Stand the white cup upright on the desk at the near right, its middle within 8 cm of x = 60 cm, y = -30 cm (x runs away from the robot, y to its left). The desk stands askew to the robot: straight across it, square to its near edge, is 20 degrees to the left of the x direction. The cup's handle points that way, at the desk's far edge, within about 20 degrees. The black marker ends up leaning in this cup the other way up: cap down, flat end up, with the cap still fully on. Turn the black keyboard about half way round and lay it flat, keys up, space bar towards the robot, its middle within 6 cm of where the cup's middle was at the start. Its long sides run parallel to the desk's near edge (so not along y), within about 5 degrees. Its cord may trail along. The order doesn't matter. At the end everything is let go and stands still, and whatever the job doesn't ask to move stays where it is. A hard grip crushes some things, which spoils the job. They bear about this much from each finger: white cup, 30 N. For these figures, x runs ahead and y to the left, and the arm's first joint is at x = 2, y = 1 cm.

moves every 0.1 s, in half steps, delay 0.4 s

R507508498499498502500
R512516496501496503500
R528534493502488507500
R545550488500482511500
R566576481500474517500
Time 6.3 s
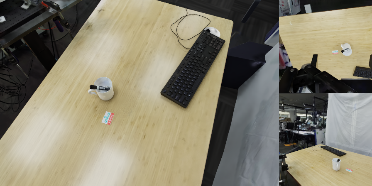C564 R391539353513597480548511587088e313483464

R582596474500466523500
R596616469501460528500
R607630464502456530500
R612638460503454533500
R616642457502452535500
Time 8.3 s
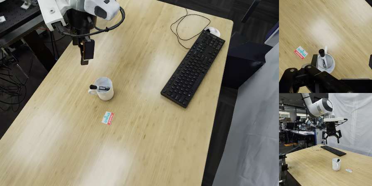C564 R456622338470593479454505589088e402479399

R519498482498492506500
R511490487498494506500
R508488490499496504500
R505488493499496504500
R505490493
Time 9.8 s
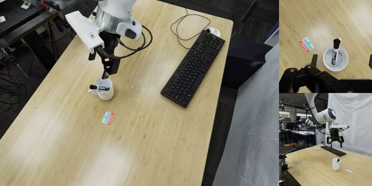C564 R467632333464590475442500582088e415493395

R480570478499504497478
R480584472499504496489
R481584470498504495500
R483578470498504495500
R488560474498504493500
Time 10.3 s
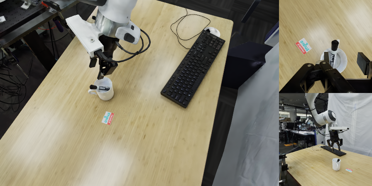C564 R465636333462589475442498581048e416495394

R493546478496506492500
R498530482496506492500
R501520485496506492500
R504512489496504492500
R503506491496504494500
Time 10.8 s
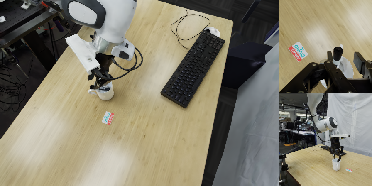C564 R460650330461589476442496581042e419503390

R503504491496506494500
R503504492496506494500
R503504492496506494500
R502504494498504495500
R499504496
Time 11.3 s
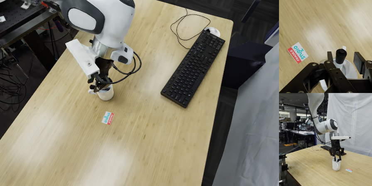C564 R459653329462589476442497581042e420505389

hold
hold
hold
hold
R499498504
